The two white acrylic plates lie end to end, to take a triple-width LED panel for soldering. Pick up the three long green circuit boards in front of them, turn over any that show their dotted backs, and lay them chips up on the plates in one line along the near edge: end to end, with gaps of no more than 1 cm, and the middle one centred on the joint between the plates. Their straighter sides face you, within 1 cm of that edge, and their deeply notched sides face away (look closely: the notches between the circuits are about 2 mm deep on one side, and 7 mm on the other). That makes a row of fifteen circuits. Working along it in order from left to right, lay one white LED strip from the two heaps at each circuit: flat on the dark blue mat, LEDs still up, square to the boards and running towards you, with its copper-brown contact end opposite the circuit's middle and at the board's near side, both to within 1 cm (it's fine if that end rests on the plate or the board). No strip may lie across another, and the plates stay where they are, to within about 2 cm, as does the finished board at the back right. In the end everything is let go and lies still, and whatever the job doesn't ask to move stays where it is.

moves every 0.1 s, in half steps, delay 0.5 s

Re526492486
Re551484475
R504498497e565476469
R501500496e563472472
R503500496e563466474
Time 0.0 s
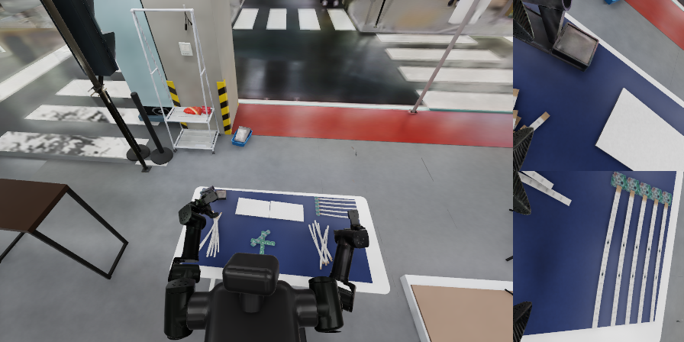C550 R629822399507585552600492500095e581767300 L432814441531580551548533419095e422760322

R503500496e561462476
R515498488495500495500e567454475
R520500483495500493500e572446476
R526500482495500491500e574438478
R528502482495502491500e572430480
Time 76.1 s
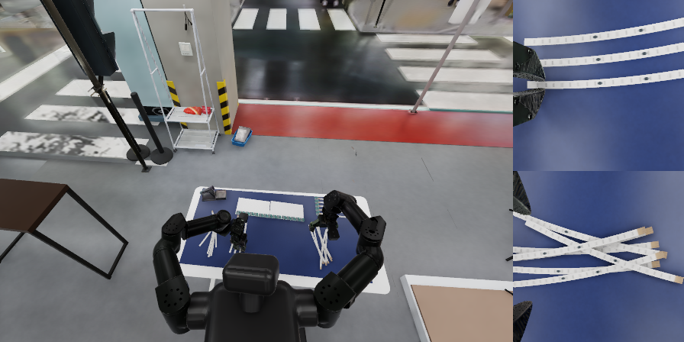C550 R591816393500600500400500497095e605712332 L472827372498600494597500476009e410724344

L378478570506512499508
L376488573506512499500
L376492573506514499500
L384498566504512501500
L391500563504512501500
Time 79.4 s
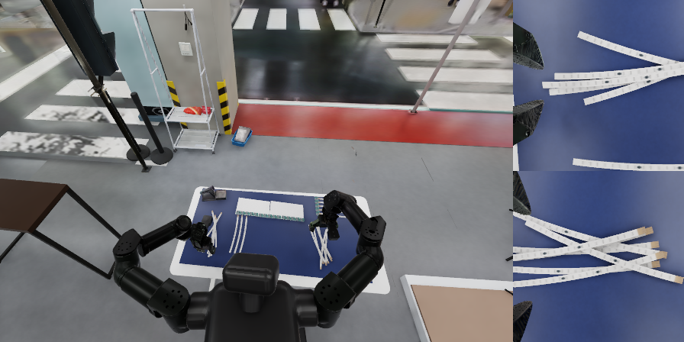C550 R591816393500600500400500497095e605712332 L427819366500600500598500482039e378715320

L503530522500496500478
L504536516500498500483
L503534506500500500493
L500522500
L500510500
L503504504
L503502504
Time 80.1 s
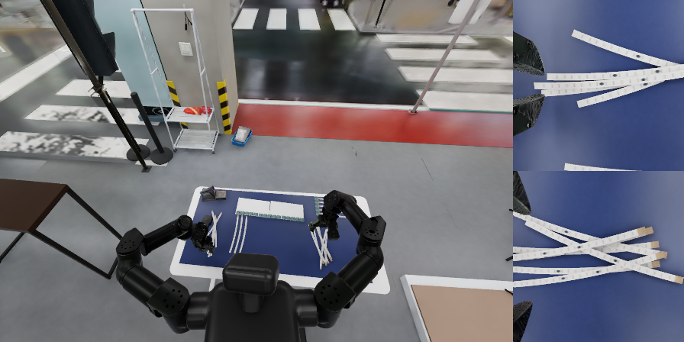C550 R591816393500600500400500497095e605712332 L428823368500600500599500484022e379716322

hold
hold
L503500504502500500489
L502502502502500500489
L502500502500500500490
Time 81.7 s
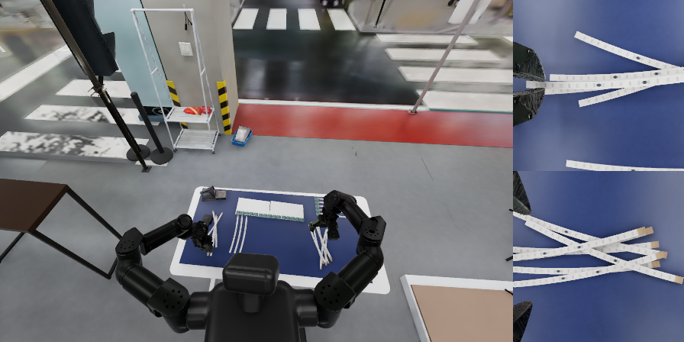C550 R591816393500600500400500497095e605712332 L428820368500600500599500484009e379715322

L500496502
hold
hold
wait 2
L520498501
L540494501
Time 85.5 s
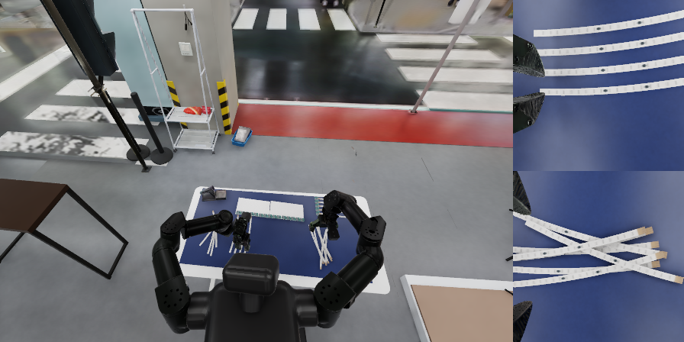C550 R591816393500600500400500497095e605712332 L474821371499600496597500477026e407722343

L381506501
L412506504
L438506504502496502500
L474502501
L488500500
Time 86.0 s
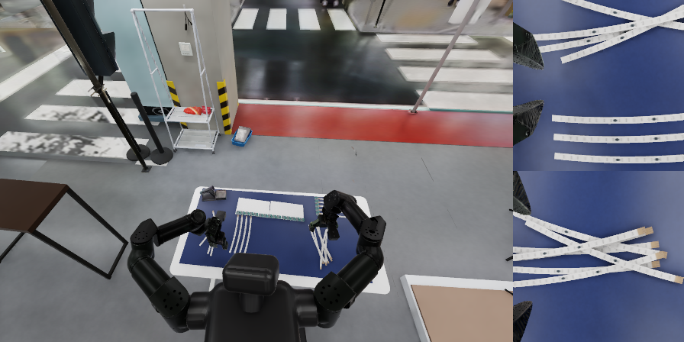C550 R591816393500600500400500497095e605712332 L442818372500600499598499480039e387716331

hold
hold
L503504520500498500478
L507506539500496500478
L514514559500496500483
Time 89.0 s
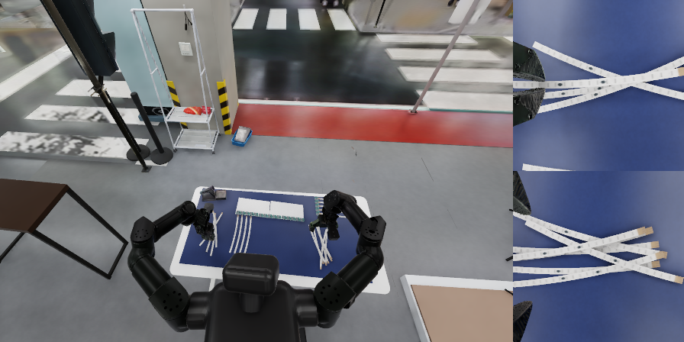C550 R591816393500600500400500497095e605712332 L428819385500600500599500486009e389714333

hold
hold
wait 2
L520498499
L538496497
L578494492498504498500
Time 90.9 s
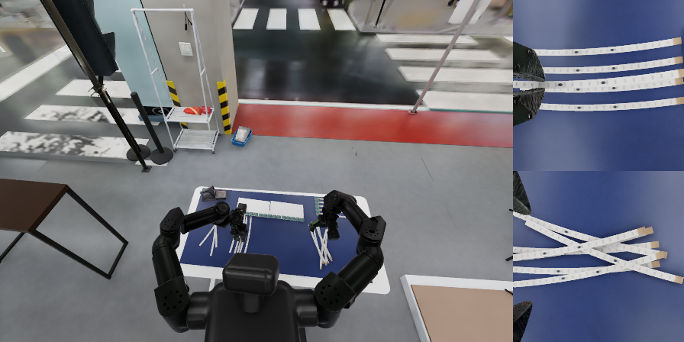C550 R591816393500600500400500497095e605712332 L473817382500600498598500482009e410718346

L499512510
L503506504
L500504500
L500504498
L500504498
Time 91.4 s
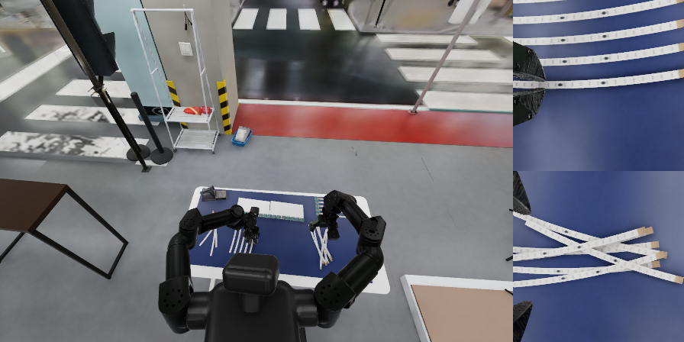C550 R591816393500600500400500497095e605712332 L489826382500600497598500481009e426724349

L499504496
L501504496
hold
hold
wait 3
L500500500500500500508
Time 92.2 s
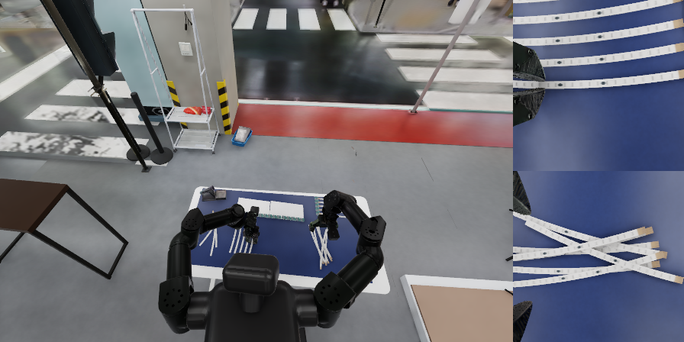C550 R591816393500600500400500497095e605712332 L490827383499600497598500480009e428724349

L500500500500500500508
L496480501500500500507
L492460503
L450456517502506500524
L409464528502512500524
L374476539502514500519
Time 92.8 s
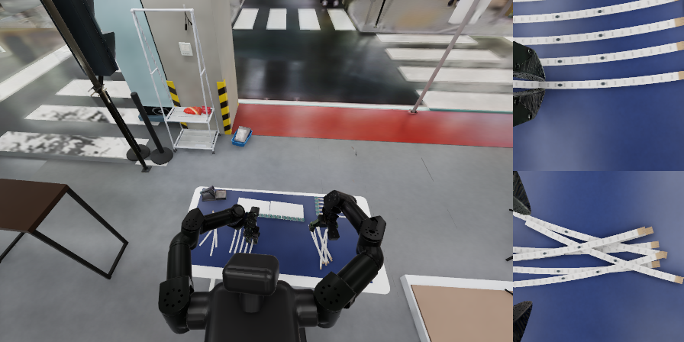C550 R591816393500600500400500497095e605712332 L490827382499600497598500480011e427724349

L368480540504514499508
L362486540504514501500
L364488538504516501500
L366492538504514499500
L366494538504514499500
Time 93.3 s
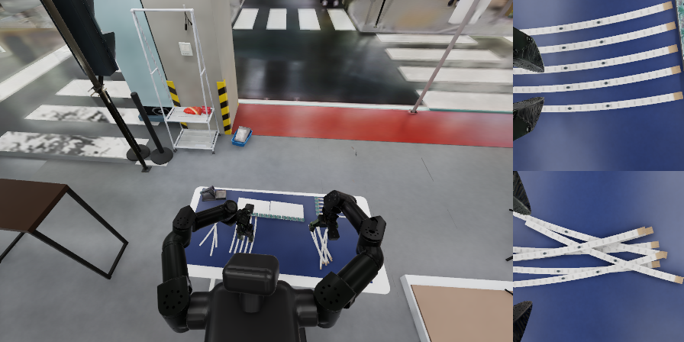C550 R591816393500600500400500497095e605712332 L478820384500600496596499473035e419719349

L376498537502514500500
L385500533502512500500
L415500525502508502500
L435502515502506502500
L473498508
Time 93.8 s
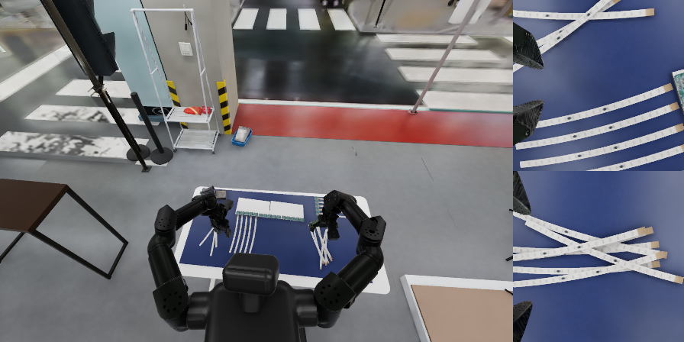C550 R591816393500600500400500497095e605712332 L445819392500600498591499458039e406713345

L486496504
L500496502
hold
hold
hold
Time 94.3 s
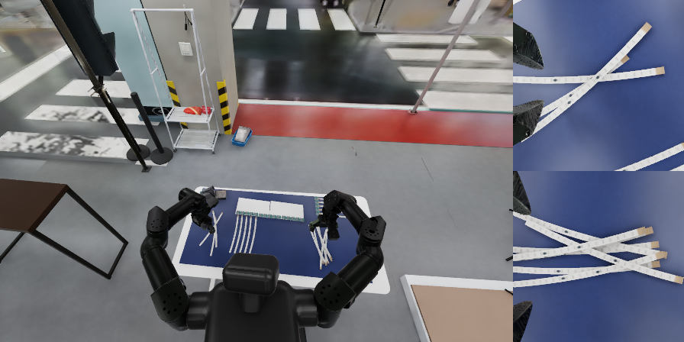C550 R591816393500600500400500497095e605712332 L423820398500600500587499450039e401711343

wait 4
L503498520508486497500
L505498542515472494500
L508498578527446488500
L513498601537426487500
L512498605541420491500
L513502599542422497500
L519506568528444498500
L519508540516466500500
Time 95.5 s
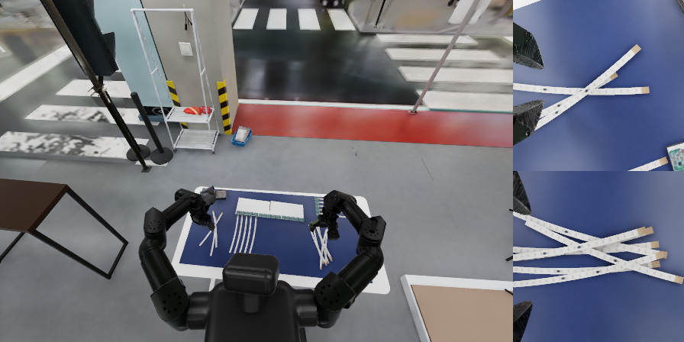C550 R591816393500600500400500497095e605712332 L423819405502600509593502463039e399712341

L513504521508484501500
L508504503
L502504498
hold
hold
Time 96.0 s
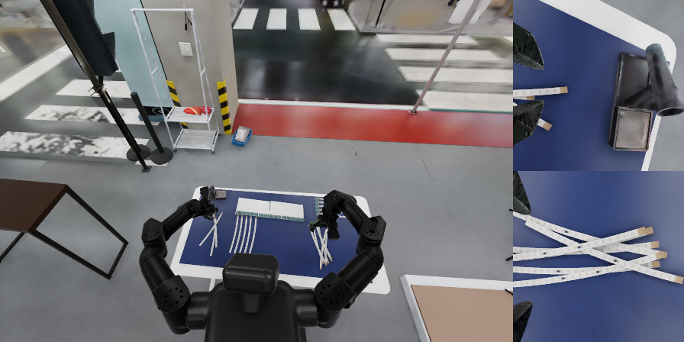C550 R591816393500600500400500497095e605712332 L425817430489591540597501524039e397722337

L504520499500500498478
L504538497500500498478
L501544496500500500483
L501540494500500502493
L499524496500500502495
L499516496
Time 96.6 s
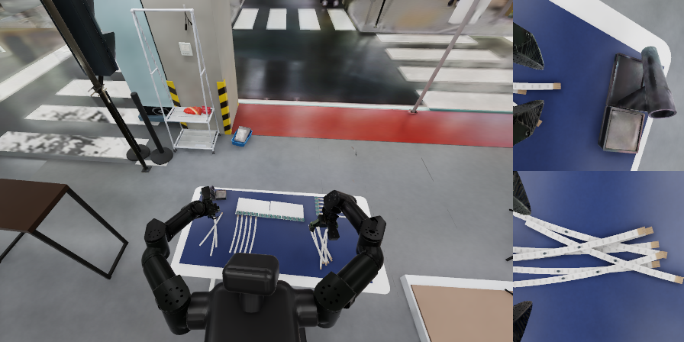C550 R591816393500600500400500497095e605712332 L426818432488590542596500528037e398724337

L498506500500500500489
L500504500498500500490
L500504500498500500493
hold
L502482500
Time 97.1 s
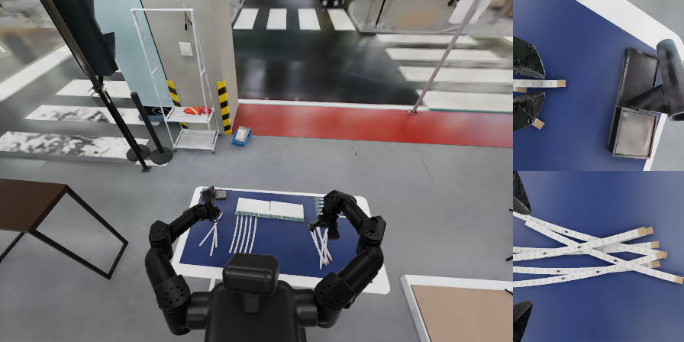C550 R591816393500600500400500497095e605712332 L427825431488590542596500529018e401728338

L502462500
L498452502
L495452505
L496472503
L499486504
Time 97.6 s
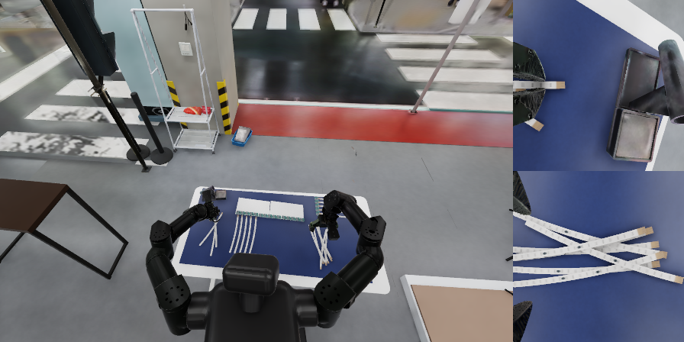C550 R591816393500600500400500497095e605712332 L427826431488590541596500529009e401728338

L498496502
hold
hold
hold
hold
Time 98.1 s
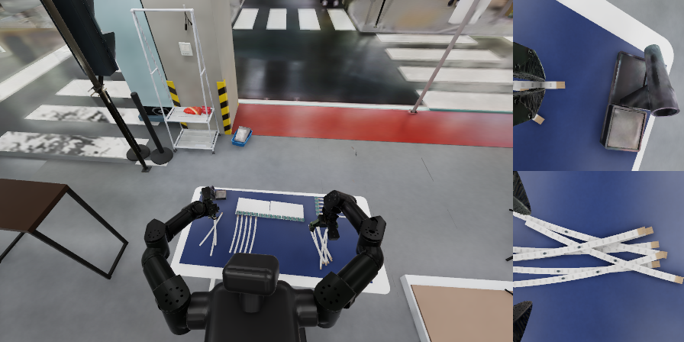C550 R591816393500600500400500497095e605712332 L427818431488590541596500529009e398724337

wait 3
L520498495500504500500
L539496491500506500500
L579494484502510500500
L604494478500514500500
L627498469498518498500
L631496471500518498500
L635500468500518498500
L635504468498518500500
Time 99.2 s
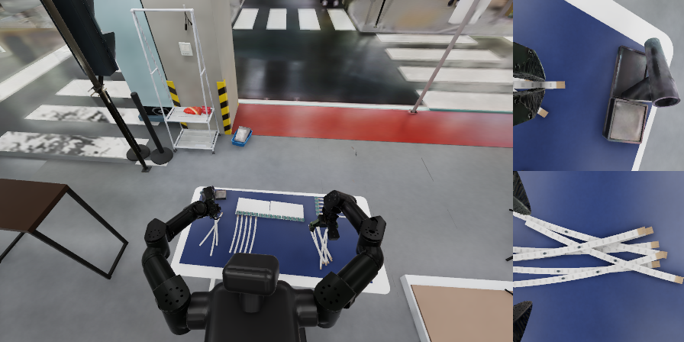C550 R591816393500600500400500497095e605712332 L431817431488590542596500527009e399724338

L635512466498518500500
L633516466500518500500
L627522467500518500500
L627526467498518500500
L606540474498514500500
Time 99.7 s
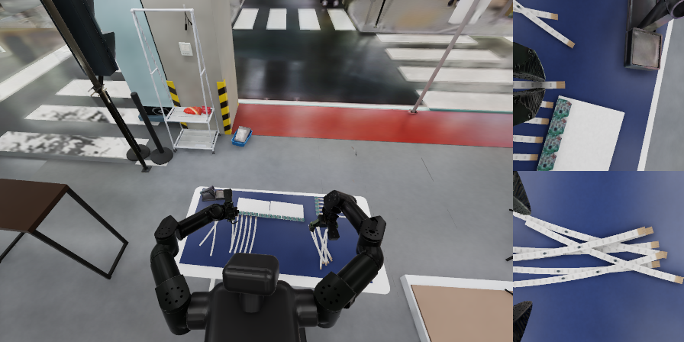C550 R591816393500600500400500497095e605712332 L462815425494590543599500513009e408727342

L584552481498512500500
L540548495
L515536504
L498520512
L499512510
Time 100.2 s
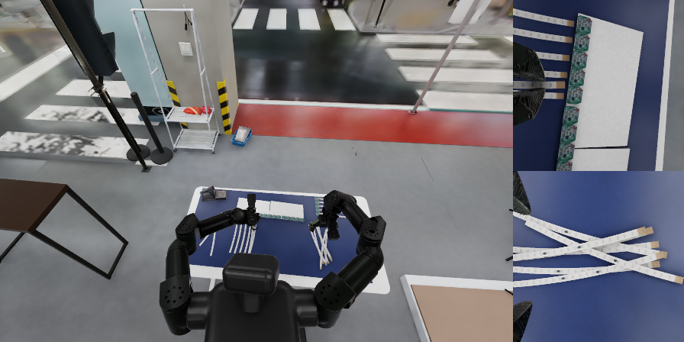C550 R591816393500600500400500497095e605712332 L491817418500590543600500500009e424730346

L503506506
hold
hold
hold
hold
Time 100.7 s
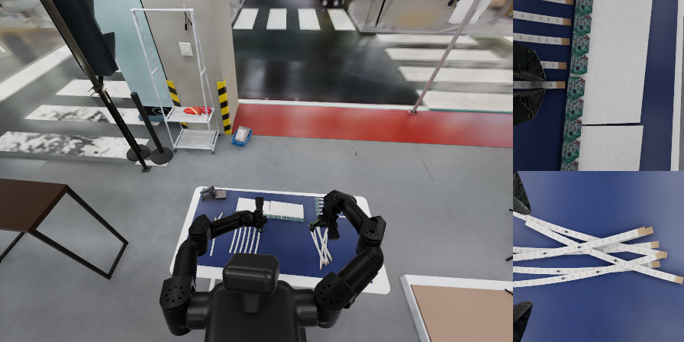C550 R591816393500600500400500497095e605712332 L502826418503591542600500495009e436733347

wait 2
L500500498500500500508
L500500498500500500508
L498484498500500500507
L494466499
L459462491494506501525
L425468480490512499524
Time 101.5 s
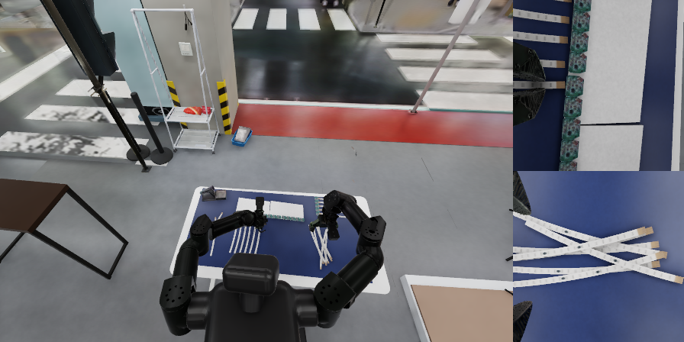C550 R591816393500600500400500497095e605712332 L502827419503591542600500494009e437733347

L388478478486514502519
L383482471484516502507
L381484471484518502500
L379490468484518504500
L377492470485518506500
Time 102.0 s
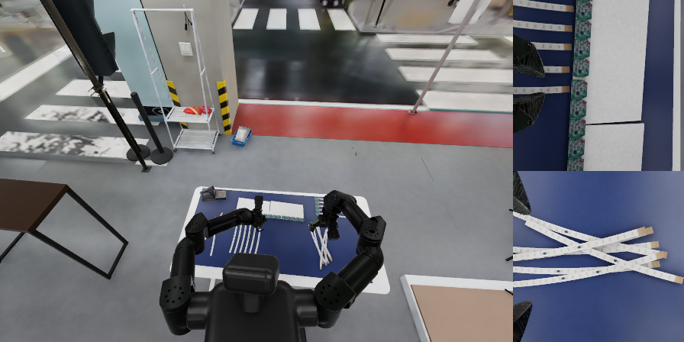C550 R591816393500600500400500497095e605712332 L498822416504592539600500490026e431730347

L379494470485518506500
L377494470485516506500
L375498470485516506500
L375500470485516508500
L375502470485516508500
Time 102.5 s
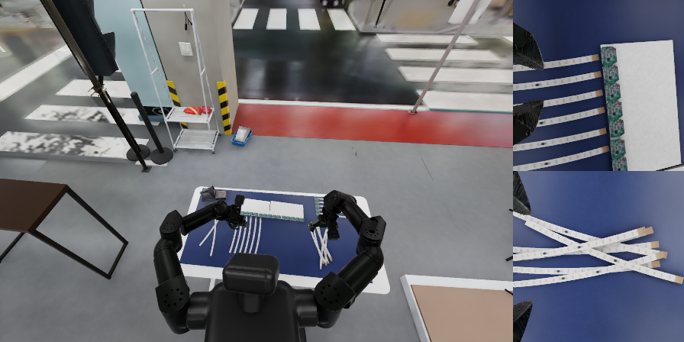C550 R591816393500600500400500497095e605712332 L469819407507597524596500474039e410722345

L387504472487516508500
L398504475489514508500
L429504481491510507500
L450502486495508505500
L479500493
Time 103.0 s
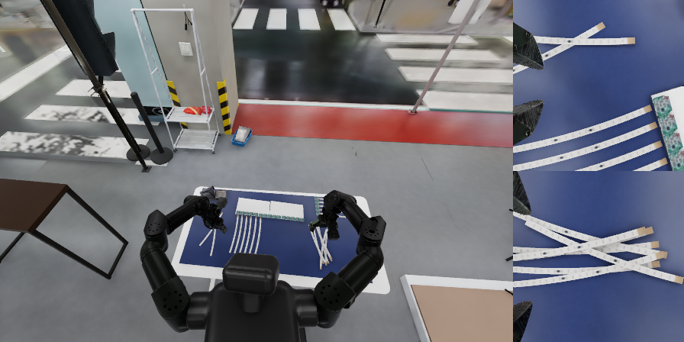C550 R591816393500600500400500497095e605712332 L439819398505600509590499457039e399714341

L490500497
hold
hold
hold
hold
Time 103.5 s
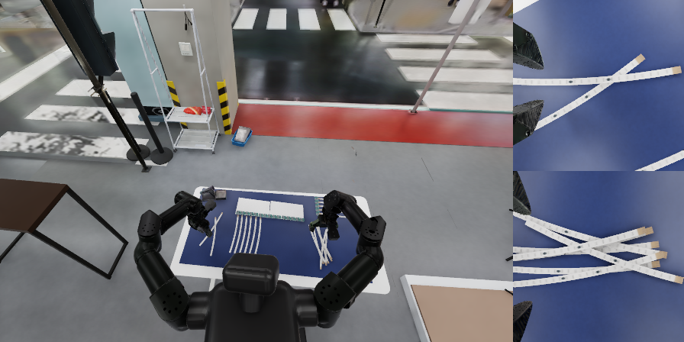C550 R591816393500600500400500497095e605712332 L420820393500600500586500448039e395711339

L505516507500498500479
L508532515500498500479
L507540507498500500483
L502538498498500500493
L499524496500500500494
L499516496
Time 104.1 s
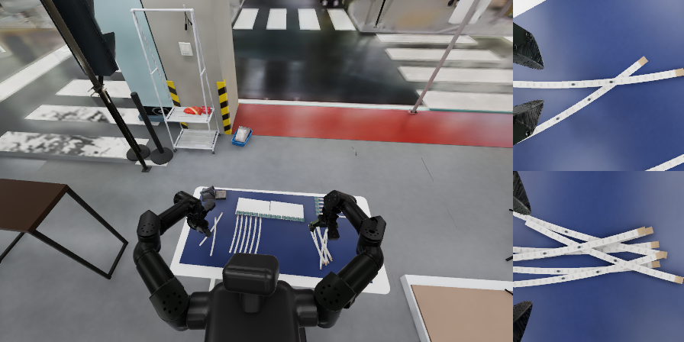C550 R591816393500600500400500497095e605712332 L419820393500600500585500448039e394711338

L500508498500500500489
L499506496498500500491
L501504496498500500494
L505504495
L505486495
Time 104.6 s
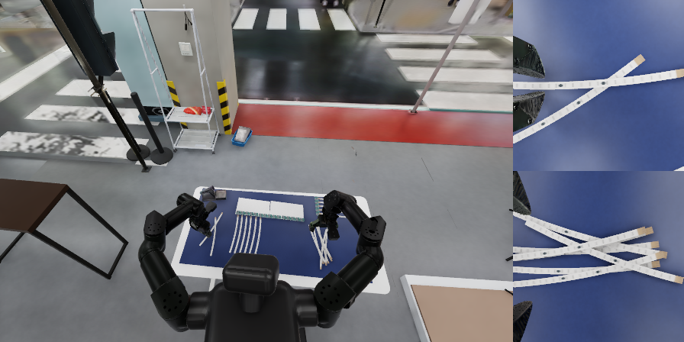C550 R591816393500600500400500497095e605712332 L420827395500600501586500449017e398714340

L503468494
L500454502
L499452508
L501470506
L499488506
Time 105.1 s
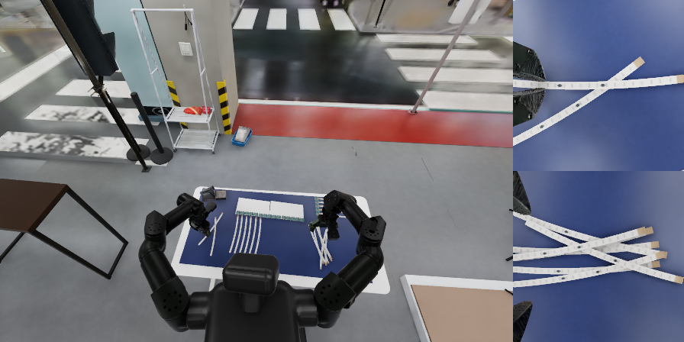C550 R591816393500600500400500497095e605712332 L420827395500600500586500449009e398714340

hold
hold
hold
L518496498500496500500
L535496493
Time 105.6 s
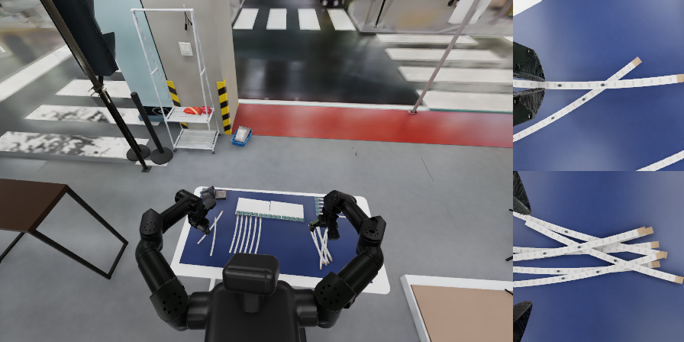C550 R591816393500600500400500497095e605712332 L420819395500600500586500448009e396711340

L575496486500492500500
L598494477500490500500
L623494472497488496500
L627496471498486498500
L631498471498486498500
L629500467498488498500e543508521
L625504465498488500500e549508522
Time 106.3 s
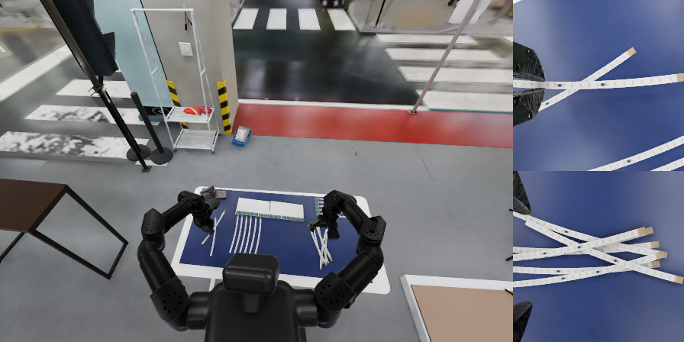C550 R591816393500600500400500497095e605712332 L429818393499600501588501453009e398712341

L623504466498488502500
L627508467498488500500
L628514463498488498500
L628516463498488498500
L629516465498488498500
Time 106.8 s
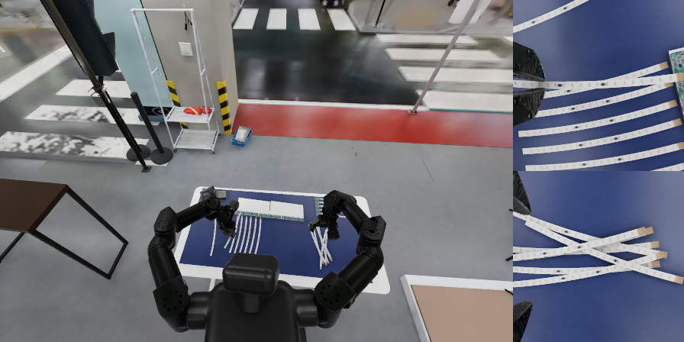C550 R591816393500600500400500497095e605712332 L458816388500600500594500465009e406716345

L604530474498490500500
L576544482498494500500
L536542495
L513532504
L500516512
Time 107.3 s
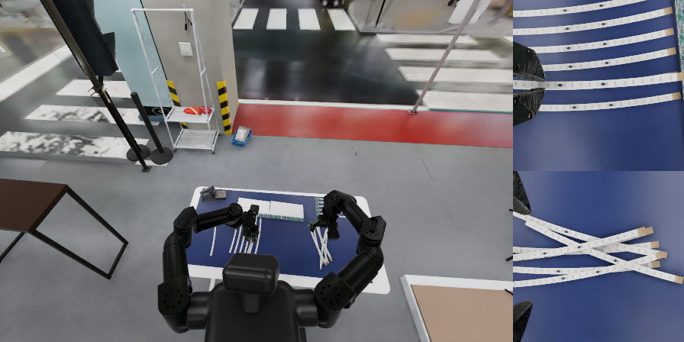C550 R591816393500600500400500497095e605712332 L492819381500600500598500478009e423721349

L502508512
L503504506
Le501510496
Le497510496
L501502496
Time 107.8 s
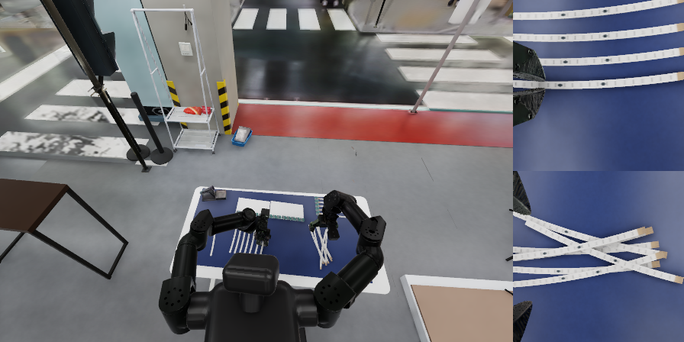C550 R591816393500600500400500497095e605712332 L505826379500600499598500482009e437727349

hold
hold
hold
hold
hold
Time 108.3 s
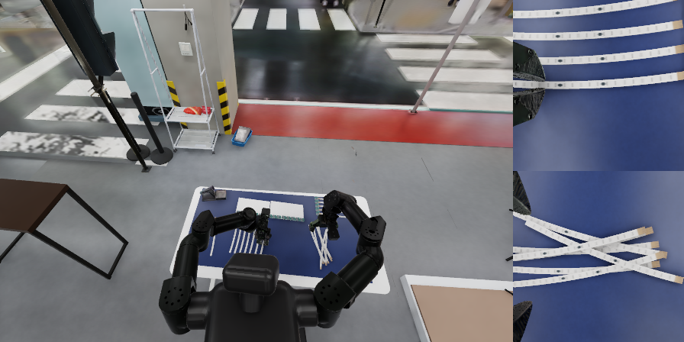C550 R591816393500600500400500497095e605712332 L505827380500600499598500482009e438728349

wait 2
L500500500500500500508
L500500500500500500508
L498482500500500500507
L496464501
L460460501500498498524
L423466498502496498524
L385478497502494502519
L380482494502496500508
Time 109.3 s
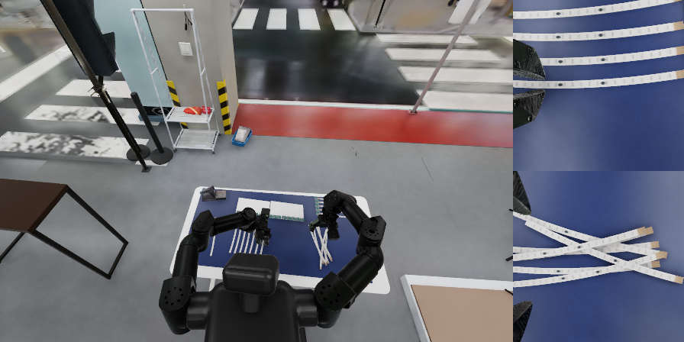C550 R591816393500600500400500497095e605712332 L505827380499600499598500482014e437728349

L376488496500496500500
L376490494500494500500
L376494494
L374498490502496500500
L374500492502494500500
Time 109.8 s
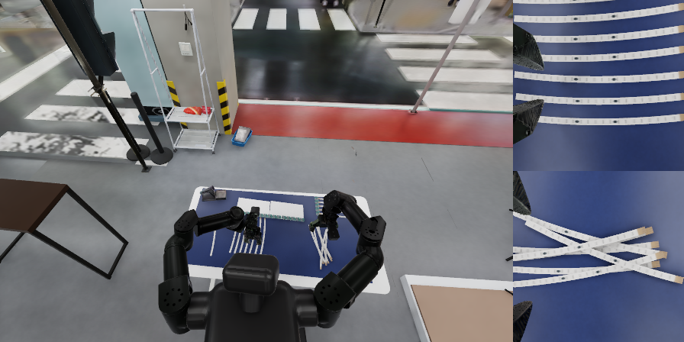C550 R591816393500600500400500497095e605712332 L491820379500600499599500484038e422725348

L374502490
L384504493500494500500
L394506494
L425506494
L447504497
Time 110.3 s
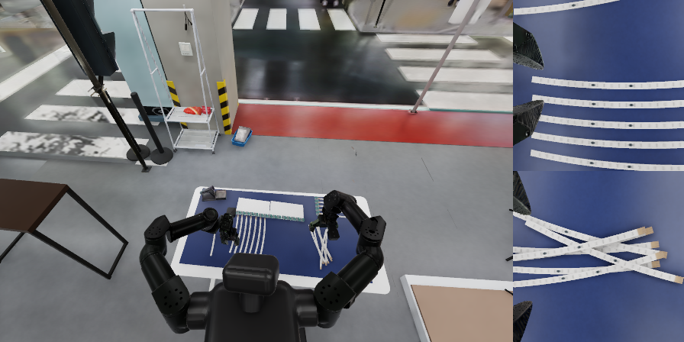C550 R591816393500600500400500497095e605712332 L457818377500600500599500488039e396720337

L478500499
L490500501
hold
hold
L500518500500498500478
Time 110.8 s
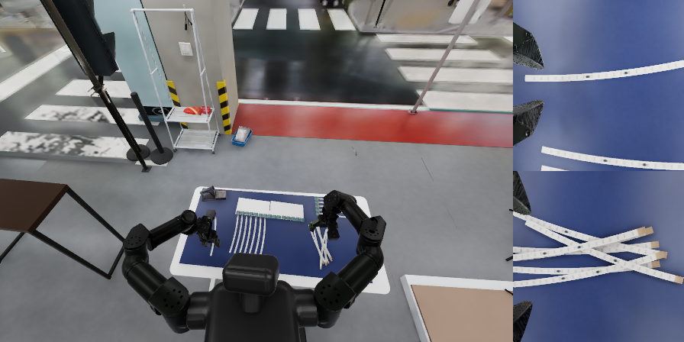C550 R591816393500600500400500497095e605712332 L433820375500600500600500491039e383716327

L500534500500498500478
L501540496498500500482
L501534496498500500493
L502522498500500500495
L501514496
